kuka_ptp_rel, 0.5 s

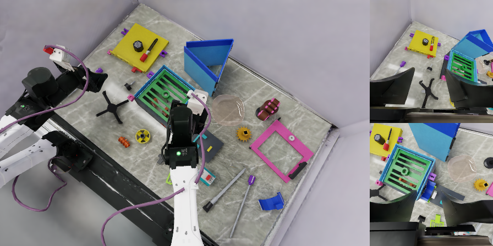R joints 38 96 73 -16 11 15, 378 -33 179, 71 34 -61, 36 -93 -9, 70. L joints 4 44 33 -7 -4 -16, 305 329 220, 94 13 -31, 21 -95 25, 86. Camera 201 -149 883, 20 15 -97, 58 -81 0

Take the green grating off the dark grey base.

R: PTP_REL {A1 3.26, A2 15.66, A3 21.89, A4 -13.05, A5 -3.23, A6 -4.11}
R: GRIP(70.0)
L: PTP_REL {A1 0.02, A2 0.00, A3 0.00, A4 -0.08, A5 0.00, A6 0.00}
